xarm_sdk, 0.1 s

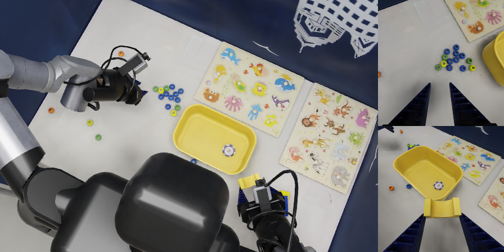R 242 -167 132, 59 51 -63, 66 -75 0, 60. L 393 245 97, 46 -32 -83, -48 -87 7, 36. Camera 36 -67 1397, 23 10 -97, 40 -92 0
right.set_servo_cartesian([242.4, -166.6, 131.9, -179.7, -51.1, 40.8])
right.set_gripper_position(494)
left.set_servo_cartesian([393.3, 245.2, 96.9, 175.2, -33.7, -26.2])
left.set_gripper_position(292)

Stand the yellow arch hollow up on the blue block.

right.set_servo_cartesian([240.4, -190.5, 123.4, -179.9, -51.1, 36.2])
right.set_gripper_position(408)
left.set_servo_cartesian([414.1, 273.1, 86.1, 176.5, -32.5, -22.0])
left.set_gripper_position(283)
